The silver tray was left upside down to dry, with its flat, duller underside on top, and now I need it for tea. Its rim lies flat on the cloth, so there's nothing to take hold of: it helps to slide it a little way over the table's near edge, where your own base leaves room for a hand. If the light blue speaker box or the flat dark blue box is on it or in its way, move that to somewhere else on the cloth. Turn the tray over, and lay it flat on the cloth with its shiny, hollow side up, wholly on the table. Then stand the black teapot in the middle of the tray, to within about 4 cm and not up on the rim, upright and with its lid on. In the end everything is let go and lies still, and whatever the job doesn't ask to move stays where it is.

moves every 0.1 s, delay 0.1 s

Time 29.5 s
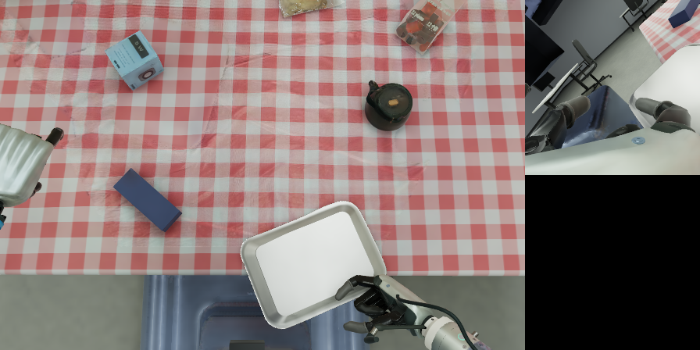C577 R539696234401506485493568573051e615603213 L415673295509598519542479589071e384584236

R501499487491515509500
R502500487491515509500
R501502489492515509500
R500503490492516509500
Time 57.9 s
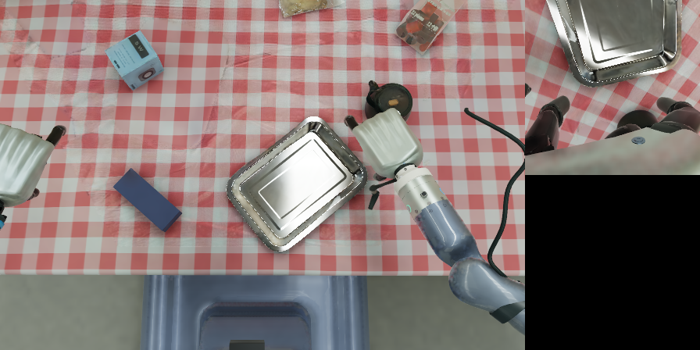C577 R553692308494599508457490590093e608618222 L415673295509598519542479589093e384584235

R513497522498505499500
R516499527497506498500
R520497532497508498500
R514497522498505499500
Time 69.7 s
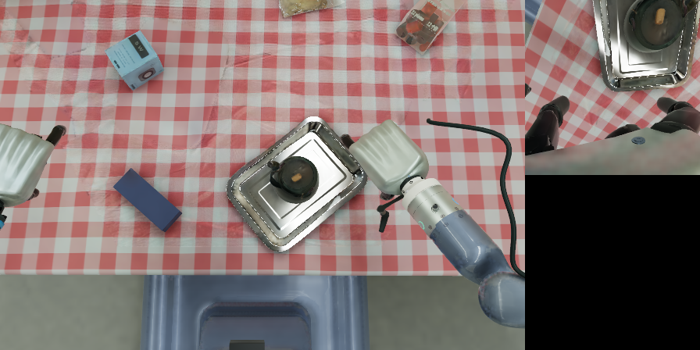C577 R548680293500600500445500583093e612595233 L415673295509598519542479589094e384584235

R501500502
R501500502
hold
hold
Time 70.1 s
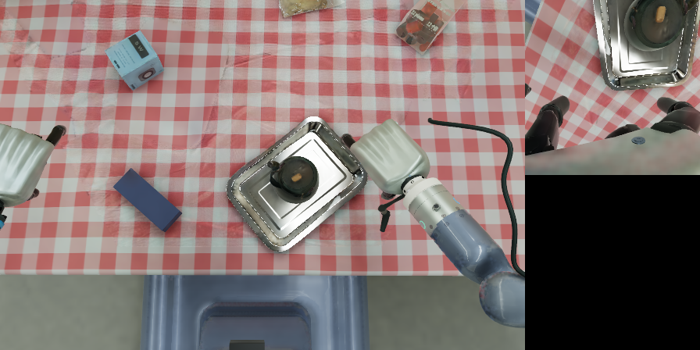C577 R548680294500600500445500583093e612594233 L415673295509598519542479589094e384584235

hold
hold
hold
hold
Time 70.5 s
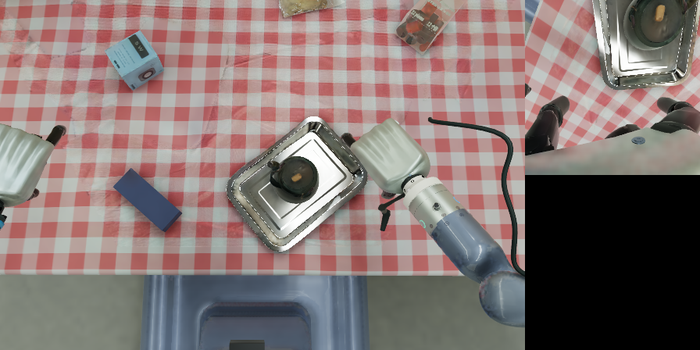C577 R549680294500600500445500583094e612594233 L415673295509598519542479589094e384584235

hold
hold
hold
hold
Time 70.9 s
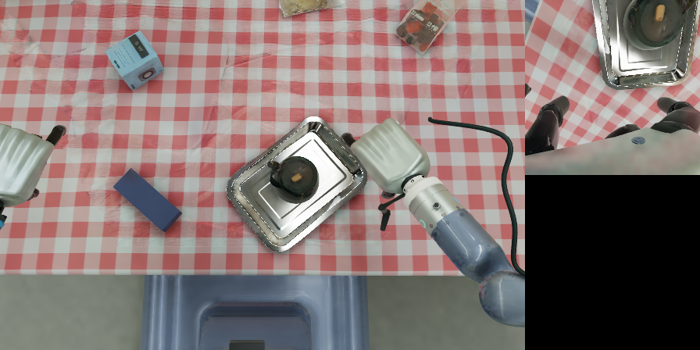C577 R549680294500600500445500583094e612594233 L415673295509598519542479589094e384584235

done
